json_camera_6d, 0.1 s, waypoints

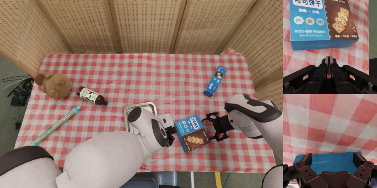R 357 196 845, -53 43 73, 25 90 -35, 85. L 159 232 806, 57 47 67, 18 73 -66, 2. Camera 884, 0 -36 -93
{"right": {"position": [0.357, 0.196, 0.845], "rotation": [0.813, 0.003, 0.583, 0.249, 0.903, -0.351], "gripper": 0.085}, "left": {"position": [0.159, 0.232, 0.806], "rotation": [0.802, -0.498, -0.329, 0.181, 0.728, -0.662], "gripper": 0.002}}

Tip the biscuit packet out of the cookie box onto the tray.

{"right": {"position": [0.352, 0.204, 0.837], "rotation": [0.832, 0.039, 0.554, 0.190, 0.917, -0.350], "gripper": 0.085}, "left": {"position": [0.164, 0.231, 0.815], "rotation": [0.804, -0.486, -0.343, 0.170, 0.740, -0.651], "gripper": 0.000}}
